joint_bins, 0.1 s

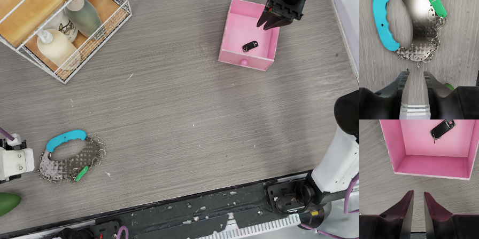R joints 1 123 124 -77 -7 32, 437 -259 172, 23 13 -97, -48 -85 -22, 16. L joints 27 89 73 -89 25 119, 218 367 150, -2 -48 -88, -100 -1 3, 16. Camera 149 21 745, 16 -4 -99, -21 -98 1

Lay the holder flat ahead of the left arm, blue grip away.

128 128 128 128 128 128 48 128 128 128 128 128 128 48
